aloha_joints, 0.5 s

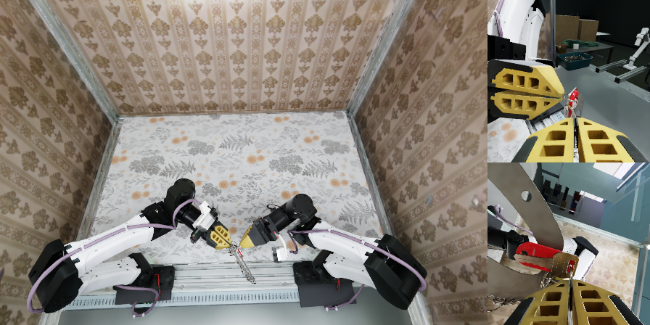R joints 42 61 18 59 -80 -95, 42 -38 253, -56 83 3, -26 -21 94, 2. L joints -51 64 35 7 77 18, 48 10 249, -59 -80 -8, -81 59 9, 2. Camera -148 -39 973, 53 -1 -85, -3 -100 -1
[-0.888, 1.121, 0.610, 0.114, 1.352, 0.319, 0.02, 0.726, 1.073, 0.308, 1.022, -1.397, -1.664, 0.02]

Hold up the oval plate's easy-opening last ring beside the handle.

[-0.888, 1.121, 0.610, 0.114, 1.352, 0.319, 0.00, 0.720, 1.089, 0.308, 1.028, -1.401, -1.657, 0.00]
